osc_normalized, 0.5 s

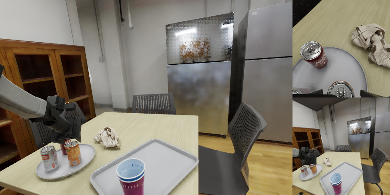R 484 165 120, 70 24 -67, 33 -95 0, 74. Camera -31 -349 452, 94 24 -23, 23 -97 -8

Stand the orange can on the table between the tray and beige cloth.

[0.045, 0.018, -0.095, -0.001, 0.001, 0.000, -1.00]
